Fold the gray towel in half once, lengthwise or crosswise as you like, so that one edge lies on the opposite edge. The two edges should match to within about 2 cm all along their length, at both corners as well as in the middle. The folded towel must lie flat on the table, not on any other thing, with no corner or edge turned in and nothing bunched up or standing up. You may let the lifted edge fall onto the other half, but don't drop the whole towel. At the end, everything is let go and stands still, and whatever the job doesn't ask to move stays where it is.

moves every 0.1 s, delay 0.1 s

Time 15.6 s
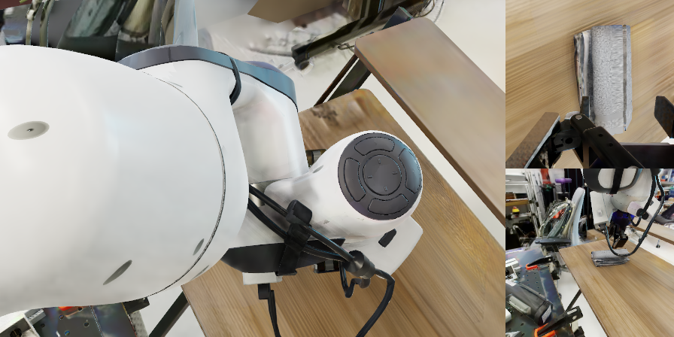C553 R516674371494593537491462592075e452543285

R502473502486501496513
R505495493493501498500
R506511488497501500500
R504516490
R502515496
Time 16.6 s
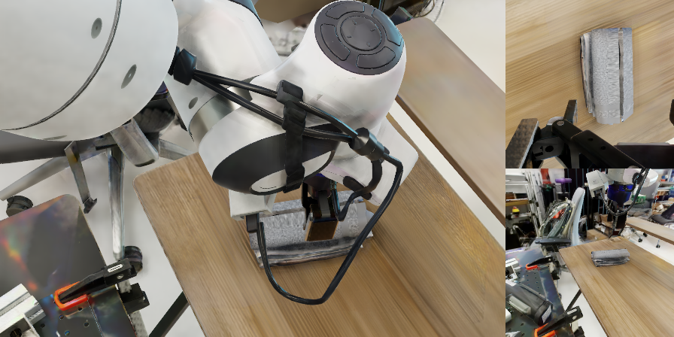C553 R516668370496597525491475596089e443535296

R503498504
R501499503
R499500502
R499500502
hold
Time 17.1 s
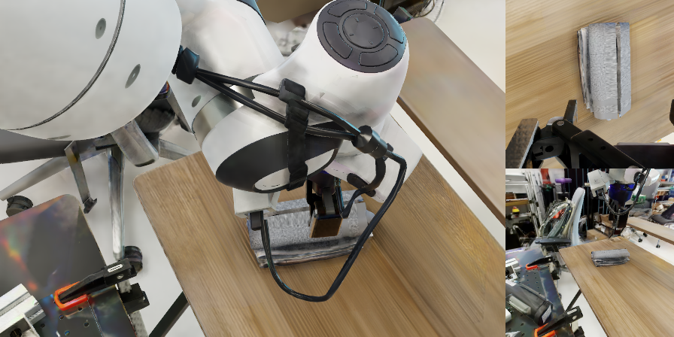C553 R517667371498597526491474596089e443535296

hold
hold
hold
hold
hold
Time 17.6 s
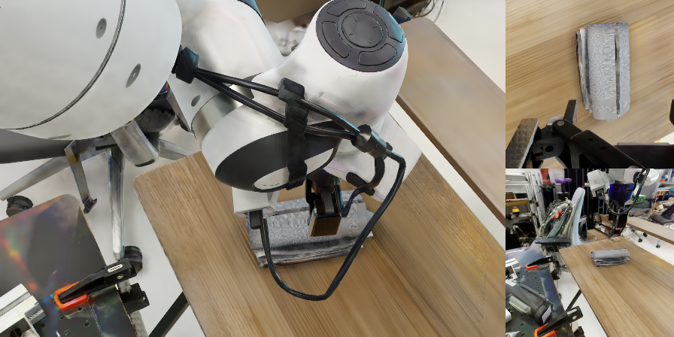C553 R517667371498596526491474596089e443535296

hold
hold
hold
hold
hold
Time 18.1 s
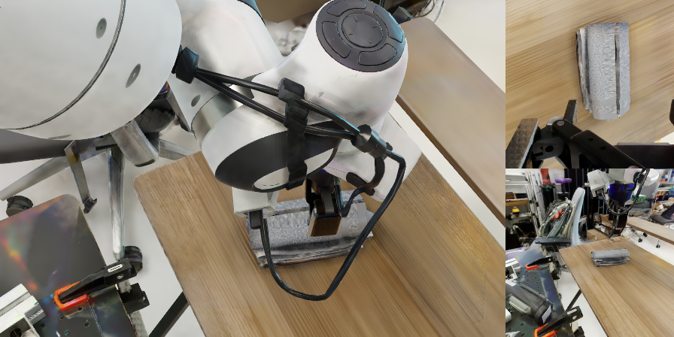C553 R517667371498596526491474596089e443535296

hold
hold
hold
hold
